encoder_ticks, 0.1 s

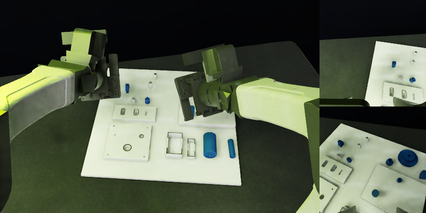R joints 9 89 51 -6 0 0, 388 -183 86, 72 13 -68, 18 -98 0, 74. L joints -26 109 81 -16 -16 -15, 459 62 117, 75 -7 -66, -9 -100 0, 74. Camera -131 12 717, 65 -12 -75, -19 -98 0
2156,3057,2633,1984,2042,2043,74,1749,3283,2971,1865,1870,1882,74

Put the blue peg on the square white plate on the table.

2161,3074,2617,1994,2052,2049,74,1720,3386,3052,1890,1837,1857,74
